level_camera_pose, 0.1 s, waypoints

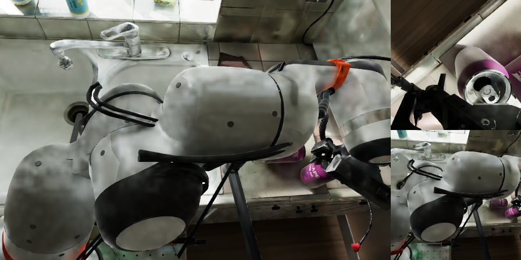R 427 636 198, 0 100 -1, -81 0 59, 87. Camera 740, 10 90 42, 99 -11 0
R607659300500600499419500559087

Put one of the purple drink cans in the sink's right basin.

R606659300500600500419500559087
